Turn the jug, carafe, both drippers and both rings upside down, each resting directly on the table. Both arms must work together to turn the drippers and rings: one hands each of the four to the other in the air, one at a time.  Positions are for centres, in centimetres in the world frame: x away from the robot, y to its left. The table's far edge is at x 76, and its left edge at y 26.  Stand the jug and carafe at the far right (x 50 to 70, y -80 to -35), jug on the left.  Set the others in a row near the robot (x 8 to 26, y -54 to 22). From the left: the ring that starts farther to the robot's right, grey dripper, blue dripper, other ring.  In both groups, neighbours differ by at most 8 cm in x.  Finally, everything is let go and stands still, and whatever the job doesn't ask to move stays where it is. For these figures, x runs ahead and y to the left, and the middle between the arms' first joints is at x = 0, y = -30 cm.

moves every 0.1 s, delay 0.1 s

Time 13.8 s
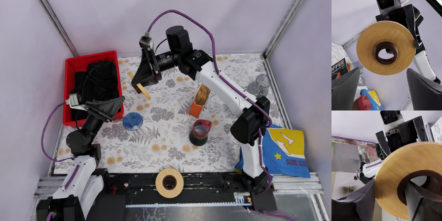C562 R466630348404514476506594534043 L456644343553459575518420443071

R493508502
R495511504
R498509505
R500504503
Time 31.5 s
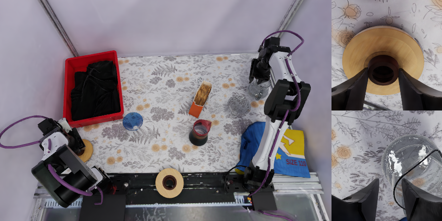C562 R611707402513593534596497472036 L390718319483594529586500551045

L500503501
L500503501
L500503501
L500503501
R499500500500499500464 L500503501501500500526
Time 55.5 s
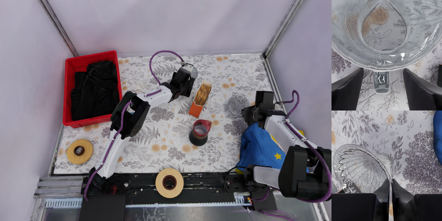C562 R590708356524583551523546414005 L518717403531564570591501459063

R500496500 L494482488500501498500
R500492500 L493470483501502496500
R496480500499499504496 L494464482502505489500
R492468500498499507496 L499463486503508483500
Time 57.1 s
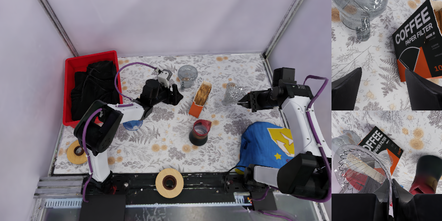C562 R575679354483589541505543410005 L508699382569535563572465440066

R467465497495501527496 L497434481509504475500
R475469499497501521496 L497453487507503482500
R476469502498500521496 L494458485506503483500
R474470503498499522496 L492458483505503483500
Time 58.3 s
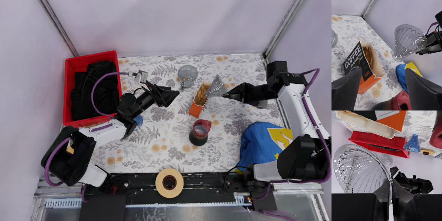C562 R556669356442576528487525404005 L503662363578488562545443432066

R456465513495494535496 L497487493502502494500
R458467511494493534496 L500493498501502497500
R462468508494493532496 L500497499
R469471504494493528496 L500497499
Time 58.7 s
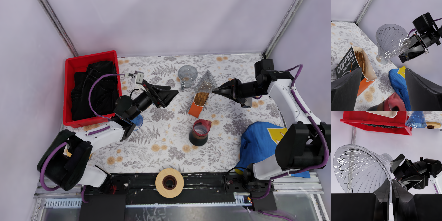C562 R544667360424562520486515402005 L502656360577481561540441430066

R474475501494493525496 L500497499
R478477498494494522496 L500497500
R480479497494494520496
R482481496494494519496
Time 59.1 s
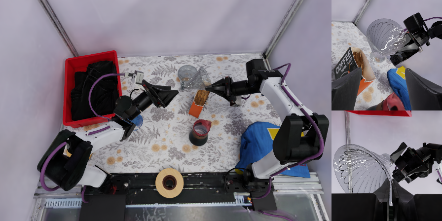C562 R536665362414549513489507401005 L502656360578480560539441430066

R484481496494494518496
R489481495495495516496 L499501502
R489482494495495515496 L499501502
R489482493495494515496 L500501502
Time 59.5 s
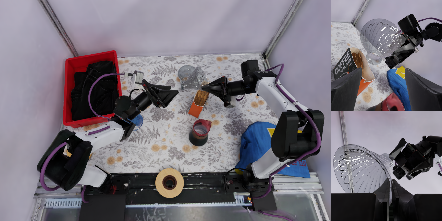C562 R532665363410543509492503400005 L502655360578479559538441429066

R489482493495494515496
R491483494495495513496
R494482494496496512496
R496481494497497511496
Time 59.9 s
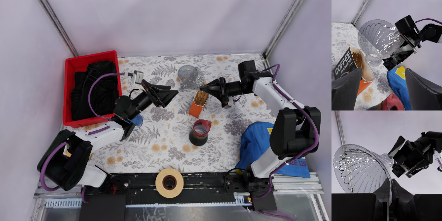C562 R530666363408539506494500400005 L502655360578479559538441429066

R496481493498497510496
R496482493498497510496
R496483493498497509496
R497485494499497508496
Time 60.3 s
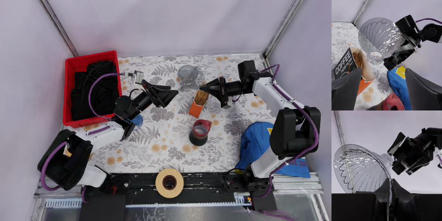C562 R530665362407536505494498400005 L502656360578480559539441429066

R498487495500498506496
R500491497500499504496
R500494498
R500496499
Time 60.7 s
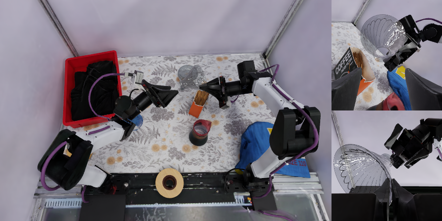C562 R529662361405531503496496400005 L502656360578480559539441429066

R500498499
R501498499
hold
hold
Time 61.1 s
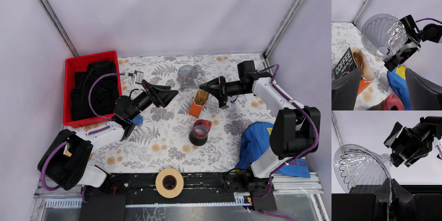C562 R529661361405530502496496400005 L502656360578480559539441429066

hold
hold
hold
hold
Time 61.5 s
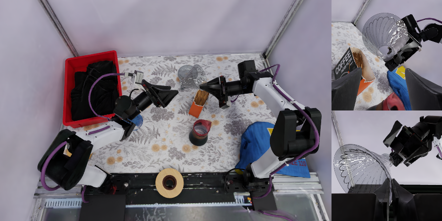C562 R529661361405530503496497400005 L502656360578480559539441429066

hold
R500502501
hold
L507499504
L514498509
L514498508
L515500506
L514501504500500501500
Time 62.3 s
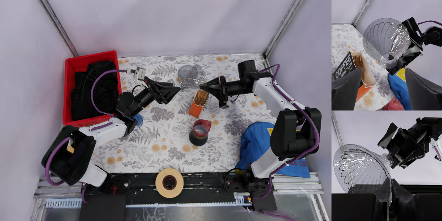C562 R529661361405530503496497400005 L504655363578479559538441429066

L516500504
L515501504
L513502503
L512501502
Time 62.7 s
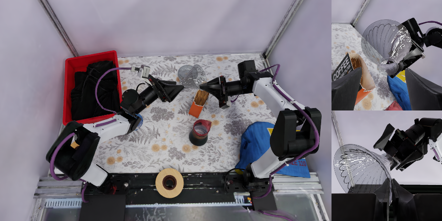C562 R529661361405530503496497400005 L507655365579480559538441429066

L509500501
L509500501
L509500502
L509501501
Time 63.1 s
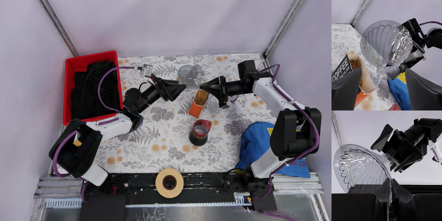C562 R529661361405530503496497400005 L510655366579480559538441429066

L507501500
L505501498
L504500498
L504500498
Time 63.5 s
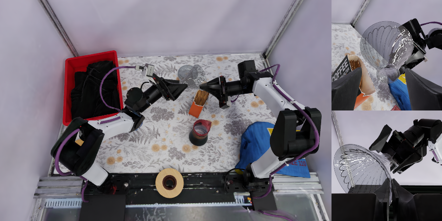C562 R529661361405530503496497400005 L511655367578480559538441429066

L503500498
hold
hold
L500500500500499500460
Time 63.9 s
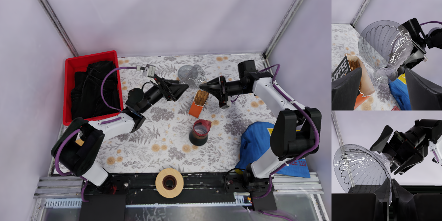C562 R529661361405531503496497400005 L512655366578480559539442429066

L500500500500500500460
L500500500499500500460
L499501501499500500465
L499501500499500500465
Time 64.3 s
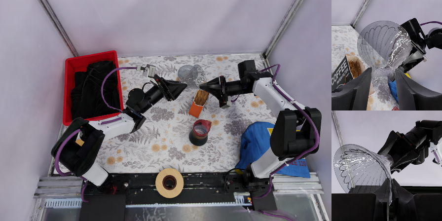C562 R529661361405531503496497400005 L512655366578480559539442429036

L499501500499500500465
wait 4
R500499499500499501536
R500499499500499501536
R501500499500499500530
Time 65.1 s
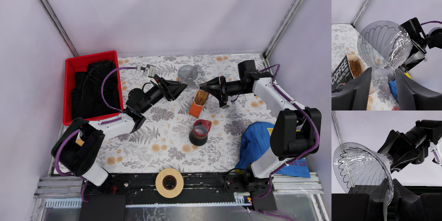C562 R529661361405531503496498400023 L512656366578482560540441430036

L500493499
R503502501 L500491498503500498490
R506503502 L500490498504500498490
R513503503 L500490499503500498490
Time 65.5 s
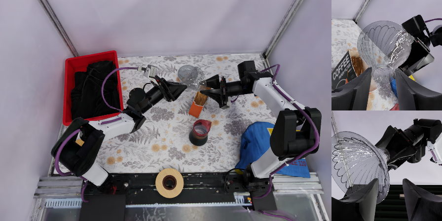C562 R529661360405530502497498400039 L512658366578484560541440431036

R520503503 L499491499503500498490
R527501503 L498491500502499499490
R530500502 L497492500501498501490
R534493501504503499500 L493493501498496505490
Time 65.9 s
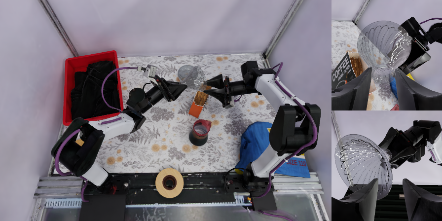C562 R534662361405531502497499400039 L512657366578483560540441430036

R537486501508504499500 L490493502496494509490
R539477502513506497500 L485493501495493512490
R539472505516507496500 L484495501494492514490
R530477504513506496500 L486501502494493513490
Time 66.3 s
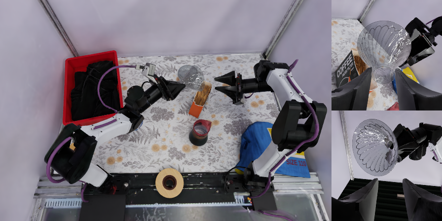C562 R545657364405531510492508401039 L510655366577489563546441434036

R529476502514506494500 L483508501492493515490
R529472501516507493500 L480513500491493517490
R526474500515507493500 L481512500492494515490
R529471499516508492500 L476508498493493516490
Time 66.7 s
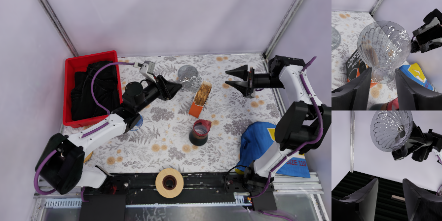C562 R554650366407531521485522404039 L506655365574502567556444440036

R530469498516508491500 L471507498493492517490
R525474499514507492500 L474508499494493515490
R523479498512506492500 L468509496493493516490
R517484496509504493500 L464512494492493518490
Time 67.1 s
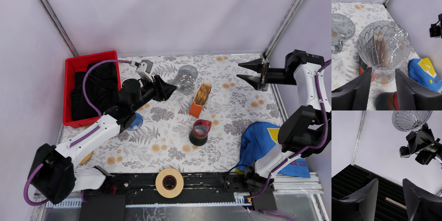C562 R564643368411531534479537409039 L500656363569514571566448446036

R511488496506503494500 L456516490489492521490
R507492496504502495500 L451515486489492523490
R505497496501502496500 L449517483488492523490
R503498497501502496500 L448520480487493524490
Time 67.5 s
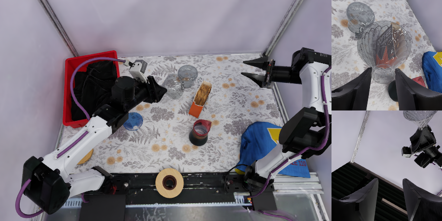C562 R566640368412531537478542412039 L491657361562527574576455453036

R503498497501502496500 L457521483488495520490
R504498497501502496500 L457521481487496519490
R503498497500501496500 L456521479487496519490
R502499498500501497500 L458517480488497517490
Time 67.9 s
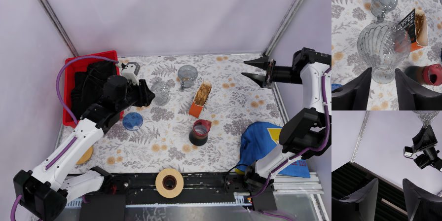C562 R567639368413531538478543412039 L478661357550546574586466462036

L456515477488497517490
L455515475487497518490
L456515474486497517490
L455516470485497517490
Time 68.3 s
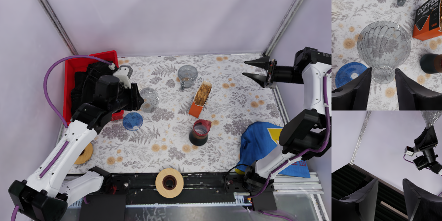C562 R567639367414533538478544413039 L466663352539558571592476469036

L454517467483498517490
L454517465482498516490
L455517462481498516490
L457518458480499515490
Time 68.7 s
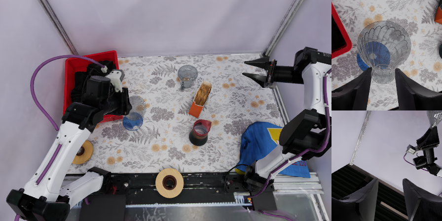C562 R567639367414534538478543413039 L455665347529569566595484475036

L458518455479499514490
L469514463483500511490
L471516461483500510490
L473518458482501509490
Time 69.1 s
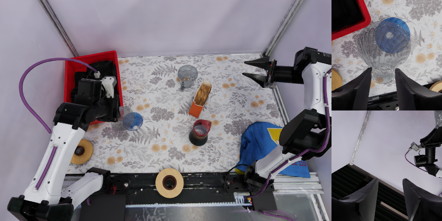C562 R567639367414534538478543413039 L444668340518580557598492480036

L468522453480500509490
L475519459482500507490
L479530459481501506490
L483540459480502506490
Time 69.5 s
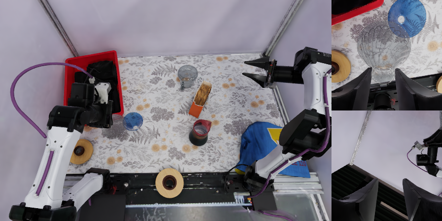C562 R567639367414534538478543413039 L437670333512585551598497482036

L483545460480501505490
L487549465483501504490
L491550472487501502490
L495546478489501502490
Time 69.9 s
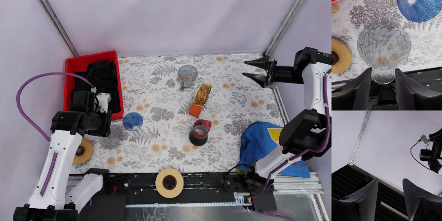C562 R567639367414534538478544413039 L432681325508591540598499482036

L496542483492501501490
L498536488494501501490
L498535487494501500490
L498530487494501500490
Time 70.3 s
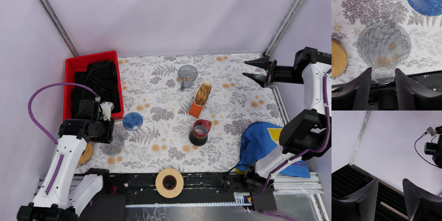C562 R567639367414534538478544413039 L432692323507592538598500482036

L499527487494501500490
L499524486494501500490
L499522485493500500490
L499520484493500500490
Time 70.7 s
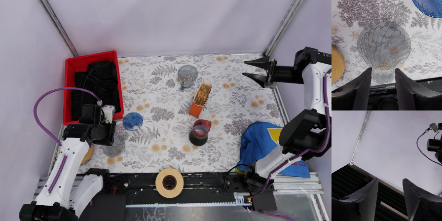C562 R567639367414534538478544413039 L432698323507592539598500482036

L499519484493500500490
L499518483492501501490
L499518483492501501490
L499518483492501501490
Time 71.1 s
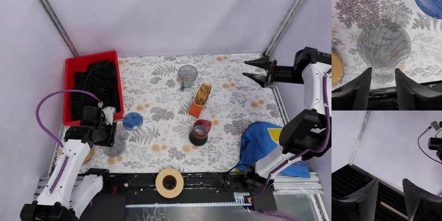C562 R567639367414534538478544413039 L431700323507592540598500482036

L498517483491500500490
L498515482491500500490
L499512483491500500490
L500512482491501500490
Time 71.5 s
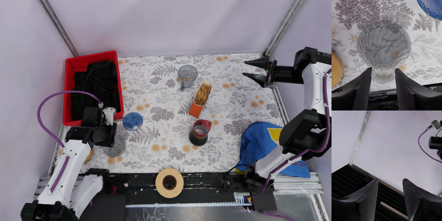C562 R567639367414534538478544413039 L431702324507591540598500482036

L500513481491501500490
L500513481491501500490
L499511482491500500490
L500507486493500500490
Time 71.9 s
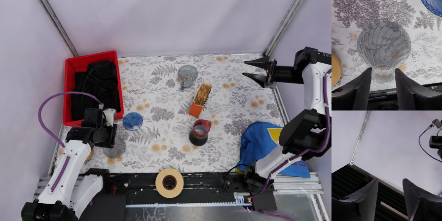C562 R567639367414534538478544413039 L431703322507592538598500482036

L500504490495500500490
L500503492496500500490
L500503494497500500490
L500503494497500500490
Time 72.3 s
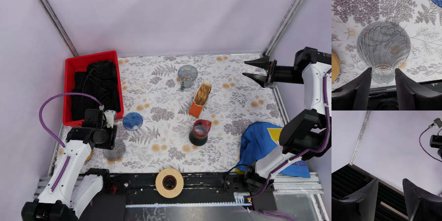C562 R567639367414534538478544413039 L431704321507593536598500482036

L500502495
L500502496
L500502496
L500501497
L500501498
L500501498
L500501498
L500501498
L500501498
L500501498
L500501498
L500501498
L500501498
L500501498
L500501498499500500532
L500501498499500500532
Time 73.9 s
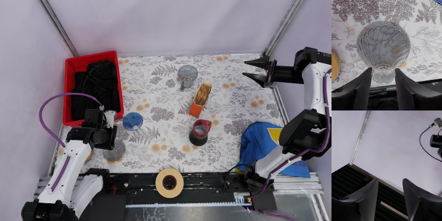C562 R567639367414534538478544413039 L431704320507593535598500481035

L500500498499500500530
L501495508504500500500
L501488515507500500500
L501484515507500500500
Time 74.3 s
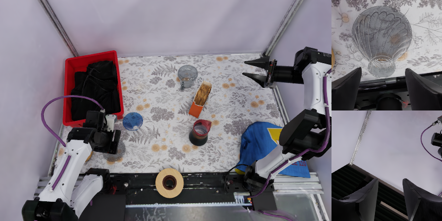C562 R567639367414534538478544413039 L431706315506596527598499482066

L505471518506501499500
L509458520506502498500
L523450525504504496500
L534450526501505494500
L542459522497505493500
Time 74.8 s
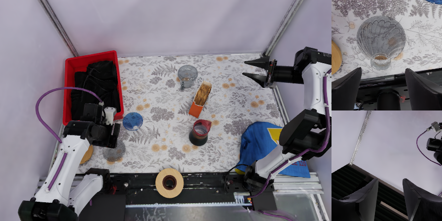C562 R567639367414534538478544413039 L433696321508595531598499479066

L543467520496503493500
L542473517496502493500
L544473515498501493500
L546474515498501493500
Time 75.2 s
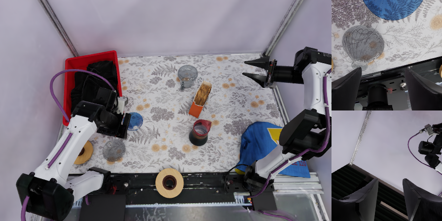C562 R567639367414534538478544413039 L445688326514596522596492472066

L548476514497501493500
L535481511499500495500
L536482510499500495500
L539482508499500496500
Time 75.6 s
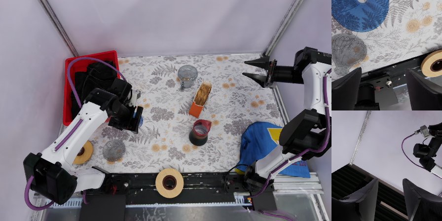C562 R567639367414534538478544413039 L457684329518597517594488469066

L548480510499501496500
L539484509500501496500
L538486508500499497500
L539486507500499497500
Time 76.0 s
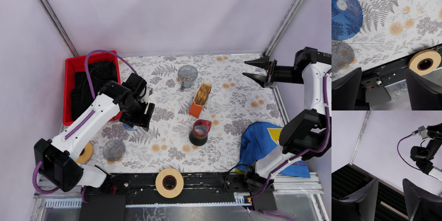C562 R567639367414534538478544413039 L469681331520597513593485466066

L547485510
L552487510502500498500
L551489509
L548489509503497500500
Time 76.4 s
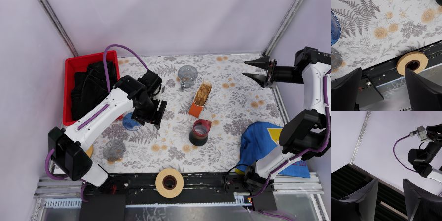C562 R567639367414534538478544413039 L482679332521597510592484465066

L548491509505496500500
L547492509506495501500
L544494510507495501500
L545495511509495502500
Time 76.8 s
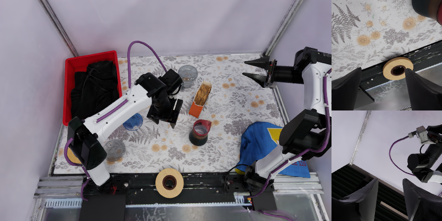C562 R567639367414534538478544413039 L496679333520598510592485464066

L545496511511494502500
L543496511511494501500
L538497510511493501500
L531496511511493500500
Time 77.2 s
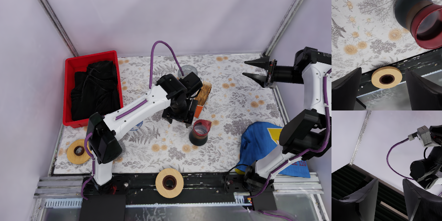C562 R567639367414534538478544413039 L510680334517597515593490464066

L526495511511493500500
L522494511511494499500
L520493510510495499500
L517493509509496499500
